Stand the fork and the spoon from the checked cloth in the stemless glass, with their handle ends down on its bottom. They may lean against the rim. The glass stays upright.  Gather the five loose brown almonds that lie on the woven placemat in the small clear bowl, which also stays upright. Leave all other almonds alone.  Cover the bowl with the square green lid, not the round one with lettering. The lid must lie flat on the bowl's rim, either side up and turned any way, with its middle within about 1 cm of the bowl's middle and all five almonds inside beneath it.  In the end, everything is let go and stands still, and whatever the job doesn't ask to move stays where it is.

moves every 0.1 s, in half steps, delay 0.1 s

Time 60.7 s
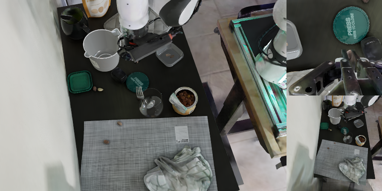C564 R496739398501600498414500449012e588620452

R642526579
R635536555
R617552525
R600562506
R578568496
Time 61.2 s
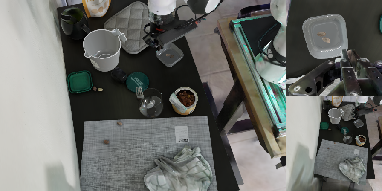C564 R516743412500600499415500448012e606615456

R564572496
R548562497
R537552496
R528536495
R523526494
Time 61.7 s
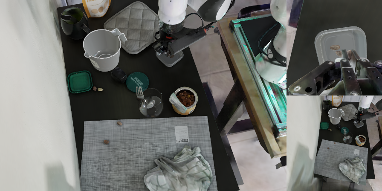C564 R524753412500600499416500446012e605615456

R521518495
R519514496
R520512499
R520510499
R520510499
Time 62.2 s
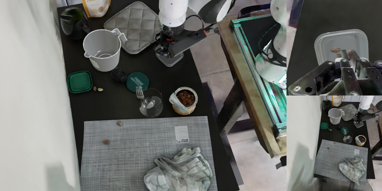C564 R524755411500600500416500446012e604616456

R517508500
R513506502
R508502503
hold
hold
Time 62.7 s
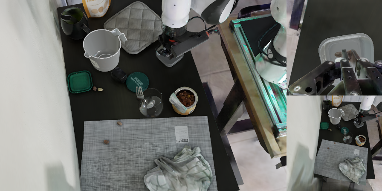C564 R527756411501600500415500448012e604615455

hold
hold
hold
hold
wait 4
R499500497499500502514
